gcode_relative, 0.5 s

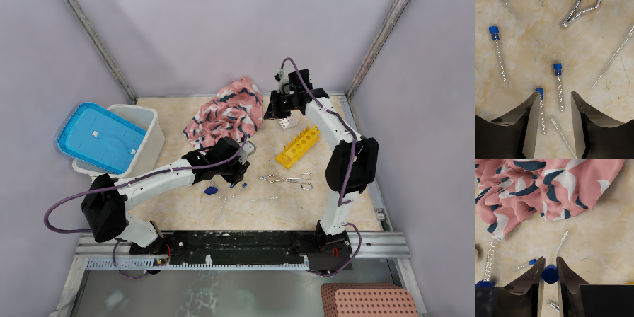R 461 -123 186, 49 55 -68, 32 -84 -45, 11. L 235 -3 114, 34 -53 -77, -77 -63 10, 32. Camera -107 -23 859, 48 3 -87, 0 -100 -3

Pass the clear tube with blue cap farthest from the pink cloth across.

T1 G91 G1 X49.7 Y-52.7 Z-7.5 A-8.0 B-7.2 C-1.6 S0.0
T2 G91 G1 X-17.4 Y-2.9 Z-32.6 A4.3 B2.0 C1.1 S32.8
